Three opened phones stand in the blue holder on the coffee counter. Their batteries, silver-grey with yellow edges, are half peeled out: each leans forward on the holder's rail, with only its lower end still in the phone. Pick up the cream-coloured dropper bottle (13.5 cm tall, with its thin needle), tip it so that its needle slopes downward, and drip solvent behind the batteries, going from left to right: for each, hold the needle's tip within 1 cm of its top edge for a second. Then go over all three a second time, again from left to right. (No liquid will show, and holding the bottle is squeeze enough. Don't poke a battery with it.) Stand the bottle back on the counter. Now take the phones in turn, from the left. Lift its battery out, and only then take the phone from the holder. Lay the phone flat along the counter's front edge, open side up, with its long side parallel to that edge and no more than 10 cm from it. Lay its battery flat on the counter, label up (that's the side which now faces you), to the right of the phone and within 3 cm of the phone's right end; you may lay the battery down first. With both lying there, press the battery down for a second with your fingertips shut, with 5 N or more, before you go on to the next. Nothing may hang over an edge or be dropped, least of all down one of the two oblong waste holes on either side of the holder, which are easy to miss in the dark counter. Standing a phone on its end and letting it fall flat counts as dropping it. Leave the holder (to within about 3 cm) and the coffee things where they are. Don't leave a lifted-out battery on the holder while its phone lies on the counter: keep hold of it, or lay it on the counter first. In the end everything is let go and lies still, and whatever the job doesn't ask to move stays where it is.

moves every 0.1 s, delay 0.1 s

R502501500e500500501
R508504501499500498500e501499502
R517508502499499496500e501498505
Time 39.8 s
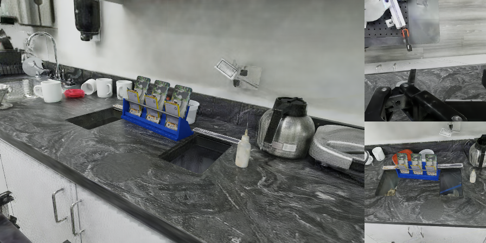C520 R389491384470595487421483559088e380433279

R530513502498499493500e502496509
R543518503497498490500e503495513
R554522503496496488500e504493517
R564525502495495486500e505492520
R572527501494494484500e507491523
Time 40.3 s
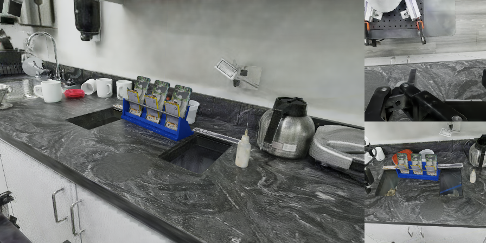C520 R400497385481597483419494558087e381432282

R579528499492492482500e508491526
R584528496490490481500e510491528
R589526495489488481500e511491531
R593525493487485481500e513492532
R596523492485483481500e515492534
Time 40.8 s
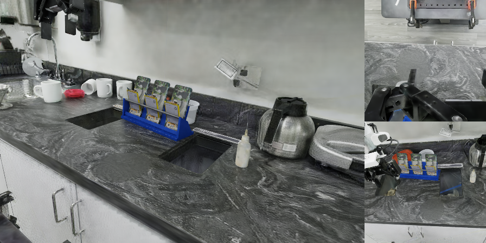C520 R431507383507595471415521548087e385429292

R596521491483481481500e517493535
R596519492481479482500e519494536
R594517493480477483500e520496536
R592516494478475485500e522497536
R589516496476473487500e523499536
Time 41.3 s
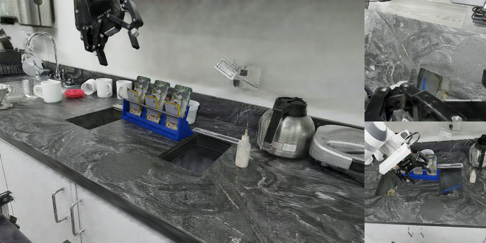C520 R467514379539581456415550518087e392427304

R585516498475472489500e525500535
R579518501474471491500e526502534
R574520504473470493500e527504533
R567522507472470495500e527505532
R561526509471470496500e528507531
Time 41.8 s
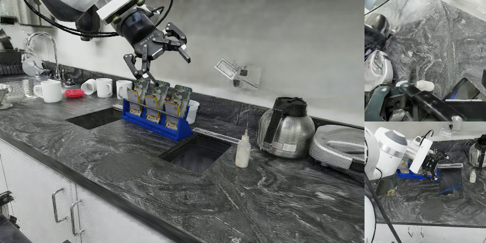C520 R498520378566558452426560470087e401427317

R554529511471470498500e528508529
R547533512471470500500e528509526
R541535512472471501500e527510524
R535537512473472503500e526510521
R529539511474473504500e525510518
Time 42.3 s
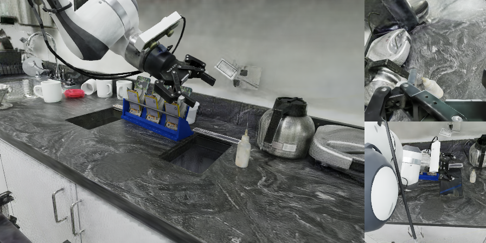C520 R517532382584540463447542426087e411430327

R522539510476475504500e523510516
R516539509478476504500e521510514
R511537508480478505500e519510512
R508535506482481505500e517509510
R506530504484484504500e515508508
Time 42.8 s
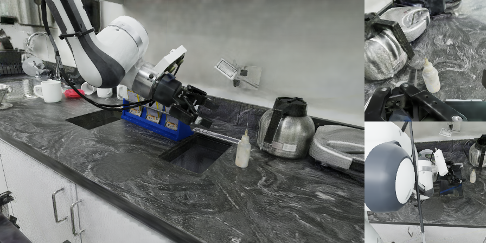C520 R525546385591536479472515405087e420434333

R505525503487486504500e512506506
R503520502490489503500e509505504
R502513501493492503500e506503501
R502507500496495502500e503501499
R502502500498497501500
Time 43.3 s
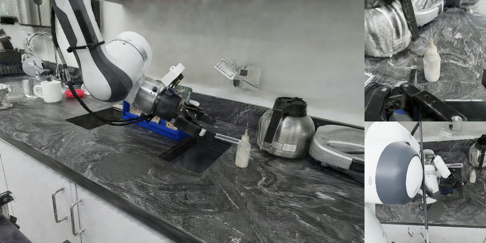C520 R526555386592537486485501401087e424436336

hold
hold
hold
hold
hold
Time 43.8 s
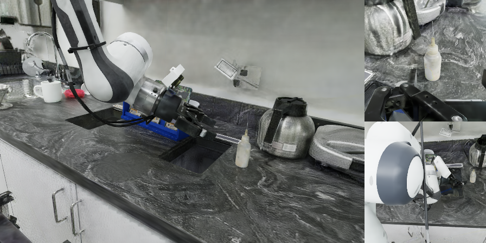C520 R526555386592537488487500401087e425436336

hold
hold
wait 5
R510508503
R521518506
R525522506
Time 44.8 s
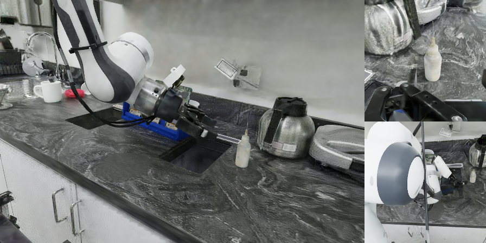C520 R527555386592537488488499401087e425437336

R533531507
R538537508
R533533508
R535532506
R537529504
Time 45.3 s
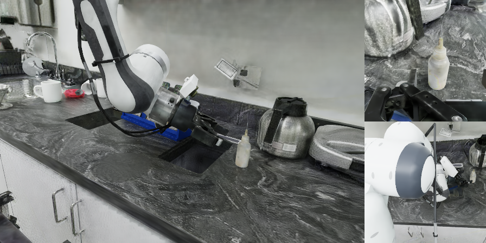C520 R537562387592537488488498401087e433442340

R532524503
R527521503
R517517504
R510514505
R506512505502500500491
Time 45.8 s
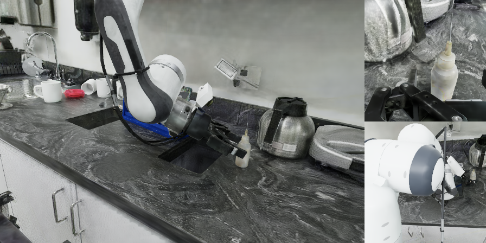C520 R547567387592537488488498401087e439447343

R504511504502500500491
R503510502502501500484
R503510502502501500492
R503510502502501500484
R503511502502501500492
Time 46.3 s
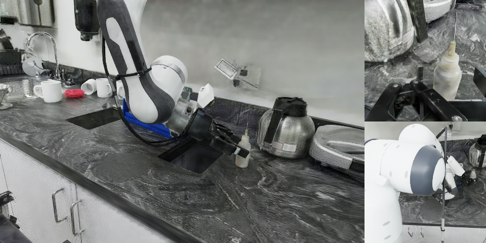C520 R547567387592537488488498401069e440448343

R503510501502501500484
R502507501501500500492
R502503501501500500484
R501500501501500500492
R500498501500500500460
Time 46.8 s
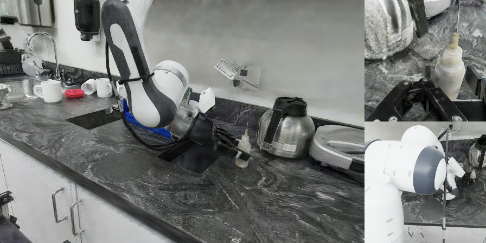C520 R548570387592538488487499401048e441450345

R499498500500500500460
R499499500500500500460
R498499499500500500467
R498499499500500500470
R498499499500500500470
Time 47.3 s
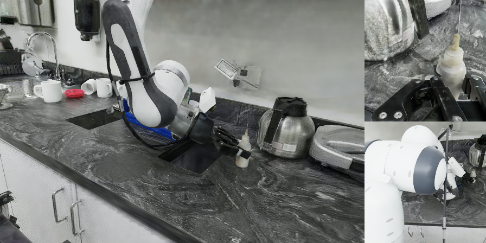C520 R548570388592538488487500401029e441449344

R498499499500500500471
R498499499
R498499499
R498499499
R498499499
R498479499
R498459499
R498440499
R498428497
R496445494
R495466492
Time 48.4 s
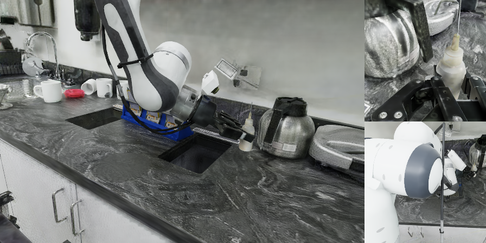C520 R549556390592537490489502401028e436444340

R494486491497502502490
R496498492497502502490
R497500493497502502490
R499498496
R500496498
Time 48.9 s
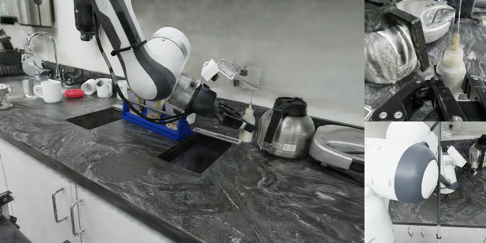C520 R548551388592538489488500401028e433440337

R501495499
R501496499
hold
hold
hold
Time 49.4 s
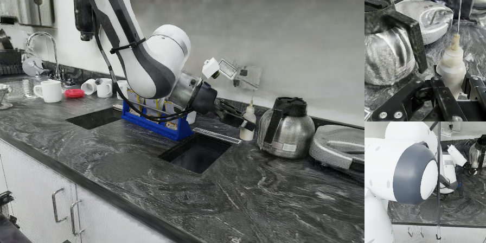C520 R548549387592538488487499401028e432440337

hold
hold
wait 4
R486498506505500506490
R472496511510501512490
R474494510509501511490
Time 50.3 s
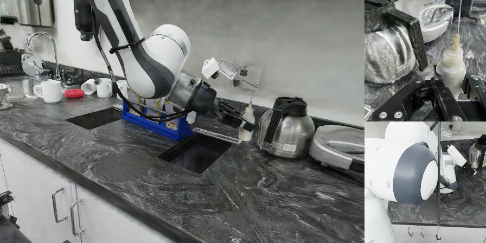C520 R546550388590541489487501401028e432439336

R468490510510500513490
R463490510512500516490
R470493507509500513490
R467491508510501514490
R463493509512501516490
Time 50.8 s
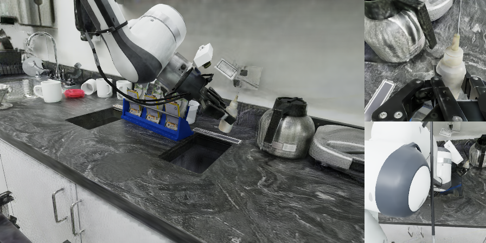C520 R535547393582557495485513402028e425435331

R470495507509501513490
R468493508510501513490
R463493510512501515490
R471495508510500512490
R468492508511500513490
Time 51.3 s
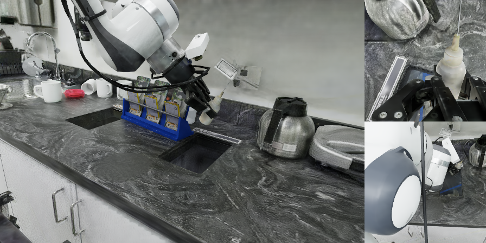C520 R523546398569572503479524405028e419431326

R464492509512501516490
R471494507509501513490
R468492509510501513490
R464492511512501515490
R472494508510500512490
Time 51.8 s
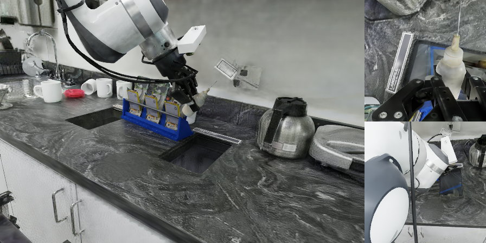C520 R511544403555582513473532409028e414429322

R469492510510500513490
R466492513511500514490
R471493512509500512490
R480494508506499507490
R477494510508500509490
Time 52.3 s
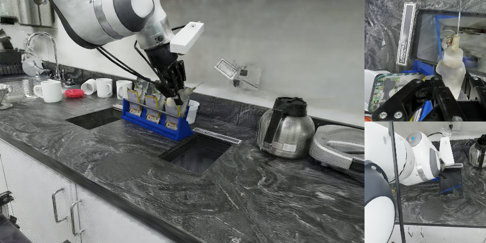C520 R500541408540588524466539415028e408428319

R471493515511501514490
R463490522514501518490
R458488525515500519490
R456488526515500520490
R456488527515500521490
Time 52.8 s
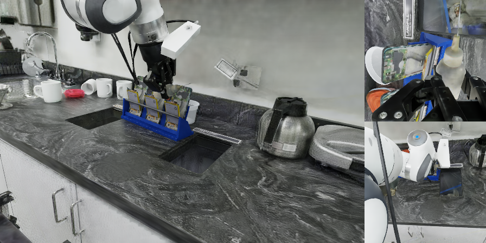C520 R489539415524589538456545423028e405427317

R460488528514500520490
R466488527513499518490
R473488526511499516490
R484490520508499511490
R488491518507499509490
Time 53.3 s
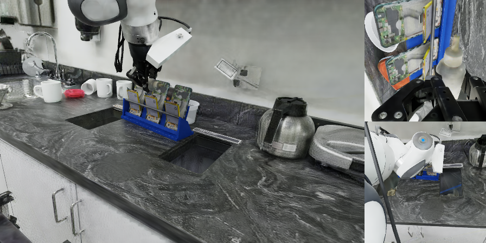C520 R475537423505585553444547431028e403427314

R490491517506499508490
R490492517506499508490
R491492516505499507490
R492493515505499507490
R493494515504499506490
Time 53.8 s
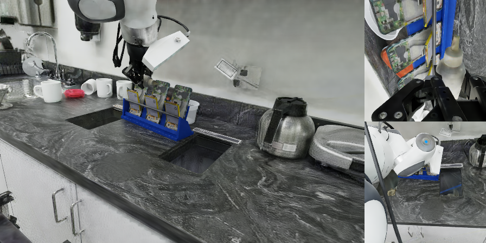C520 R471535427499581559440546435028e403427314

R494494515504499506490
R494494515504499506490
R496495513503499505490
R499496511503499503490
R501497510502498502490
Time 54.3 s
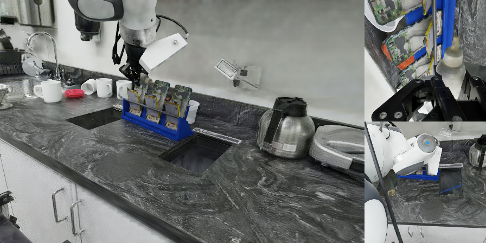C520 R468534429495578562437545437028e403427314

R501498509
R502498508
R502498508
R502499508
R502501506
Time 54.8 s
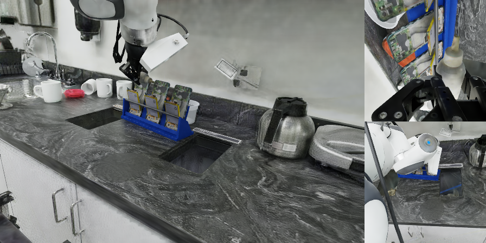C520 R468533430493577563437546437028e404427314

R502502504
R501503502
hold
hold
hold
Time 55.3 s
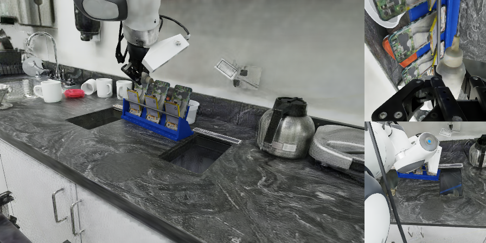C520 R468533431492577563437545436028e405427316

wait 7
R491497512503501504490
R483495525507501509490
R478495534509501512490
R477497539509500513490
R478499542509500513490
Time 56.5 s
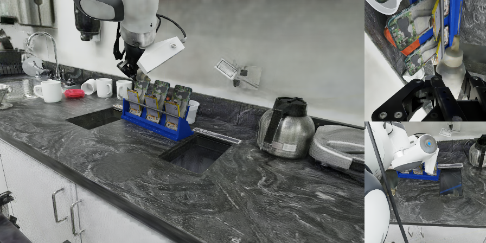C520 R463531437486571569433544441028e405427317

R479501542509501513490
R479502543509501513490
R478502544509501514490
R478502543508500513490
R478503543508500513490
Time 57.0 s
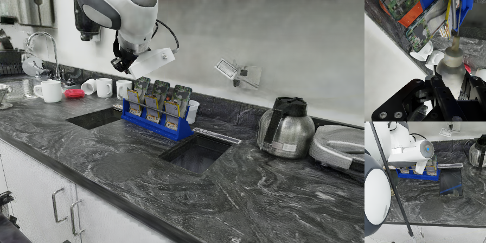C520 R453528452475557579424539448028e407429325

R478503544509501514490
R478504543509501514490
R479505541508501513490
R481506538507500512490
R483506533506500510490
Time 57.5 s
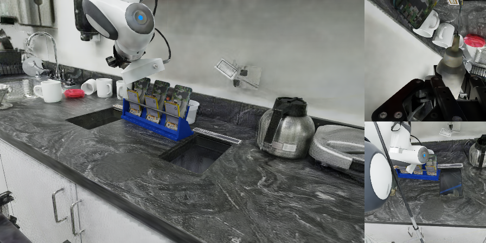C520 R444525468467540586417532454028e410431334

R486507528504500508490
R489508522503500507490
R494513515501500504490
R498518509
R501520505
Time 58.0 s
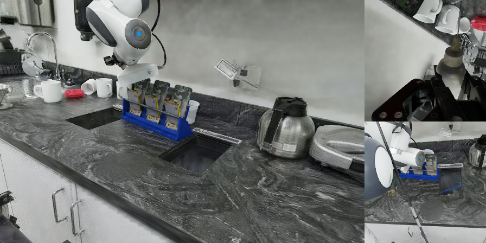C520 R440525476464530588415528456028e411434340

R501521504
R501518503
R502517502
R502518502
R503517501
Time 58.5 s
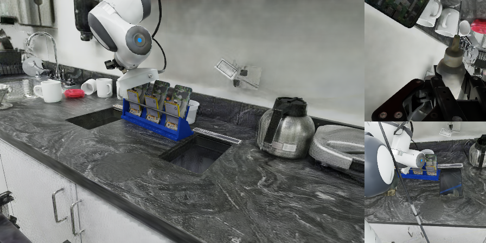C520 R440528477464530588415528456028e412435343

R503516501
R502513501
R502511501
R501510500
R501510500
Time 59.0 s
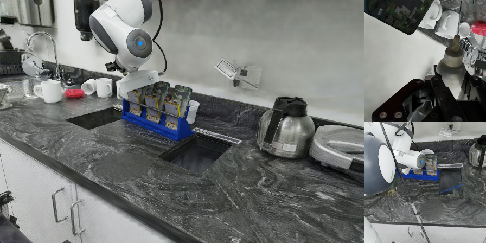C520 R440530477464530588415528456028e413436344

R500509500
R500507500
R499503501
hold
hold
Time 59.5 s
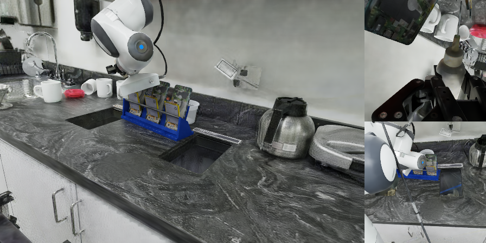C520 R441533477464531588414527456028e413437345

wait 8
R499501498
R499502498
R499502498
R499502498
R499502498
R499502498
R499502497
R499501498
R500501498
hold
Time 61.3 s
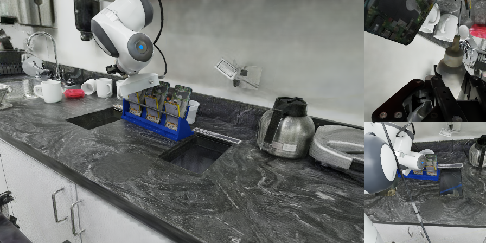C520 R440533477464531588414527456028e413437345

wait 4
R499487497
R497475495
R509476486
R522482477
R523490477
R528495474499501503490
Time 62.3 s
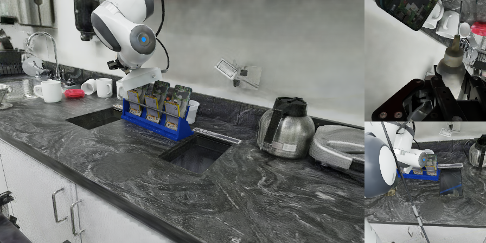C520 R444528475465531588415529456028e413435341

R528497473499500504490
R521497478499499504490
R521496479499499504490
R518495481500499503490
R517494482500499503490
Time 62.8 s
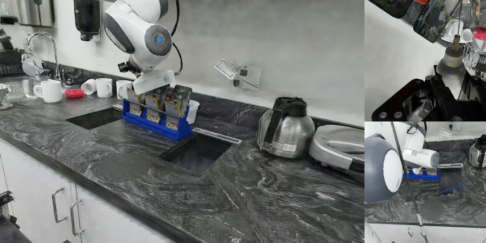C520 R455529466466532588415529457028e416434338

R515494484500499503490
R508494488500499503490
R503499492499499503490
R498502495499499503490
R497505497499499503490
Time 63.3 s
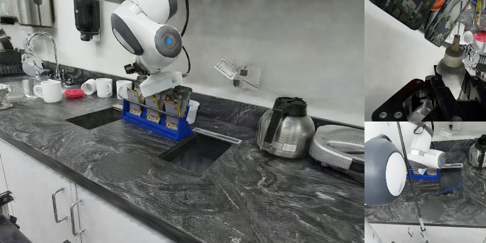C520 R460529462466532588415529457028e417434337

R498506498500499503490
R499505499500499503490
R500506500500499503490
R501508500
R502508501
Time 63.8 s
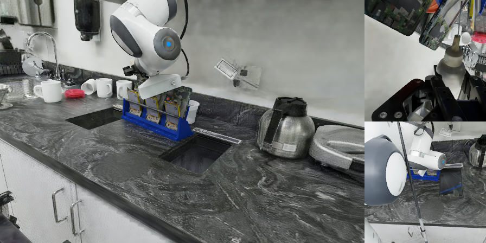C520 R460531461465532588414528456028e417434337

R502506501
R502504502
R502502502
R502501502
R502500502
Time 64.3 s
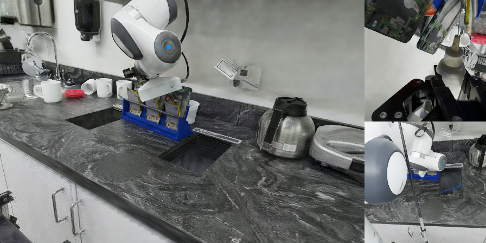C520 R459532460465533588414527456028e418435338

R502500502
R502501503
R502501503
R502500504
R502499504
